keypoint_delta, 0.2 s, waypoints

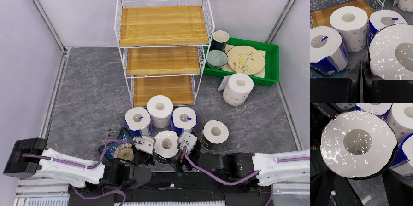R 45 797 243, -76 35 55, 58 -3 82, 80. L -36 808 289, 38 16 91, 92 0 -39, 0. Camera 956, -3 87 49, 100 3 0

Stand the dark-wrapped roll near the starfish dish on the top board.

R497438527491480472463484478 L509435525522500487524501491
